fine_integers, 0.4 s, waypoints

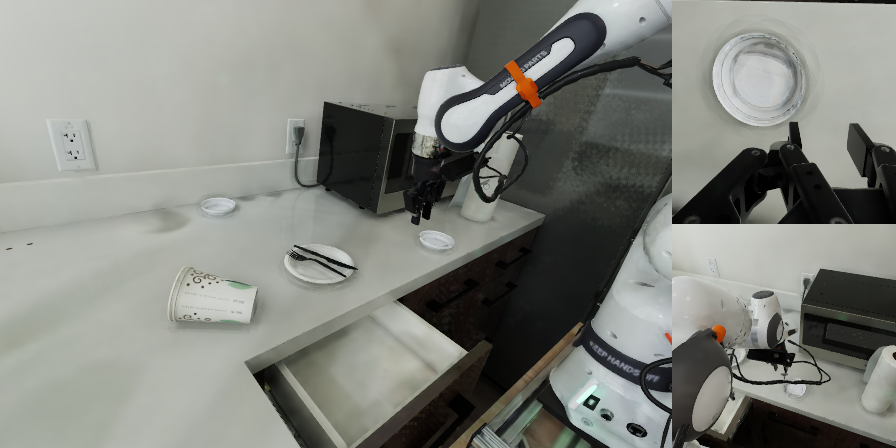R 443 10 86, 3 -16 -99, -7 98 -16, 40. Camera -14 658 396, 70 -57 -42, -59 -80 11
44318,958,8597,-1158,31100,-2498,3992

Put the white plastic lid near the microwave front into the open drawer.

42224,-1574,1967,-958,31211,-2713,4005
